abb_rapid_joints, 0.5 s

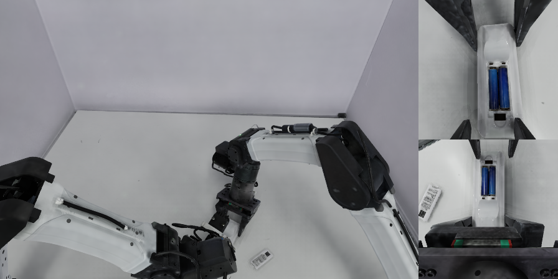R joints 45 136 104 -68 -25 72, 239 -62 15, -42 19 -89, 48 87 -4, 50. L joints -81 112 64 -17 -32 -43, 151 -3 38, 57 -27 -78, -51 -85 -7, 40. Camera -165 1 671, 76 0 -66, 1 -100 2
T_ROB_R: MoveAbsJ [44.7,135.6,103.7,-68.4,-25.3,71.8], vmax, fine, tool0;
T_ROB_R: g_MoveTo 49.9;
T_ROB_L: MoveAbsJ [-81.4,111.6,64.1,-17.4,-31.8,-42.6], vmax, fine, tool0;
T_ROB_L: g_MoveTo 39.8;

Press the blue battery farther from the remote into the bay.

T_ROB_R: MoveAbsJ [44.5,135.3,103.2,-68.1,-25.1,72.4], vmax, fine, tool0;
T_ROB_R: g_MoveTo 39.7;
T_ROB_L: MoveAbsJ [-81.6,109.3,64.1,-14.1,-34.0,-43.0], vmax, fine, tool0;
T_ROB_L: g_MoveTo 40.0;
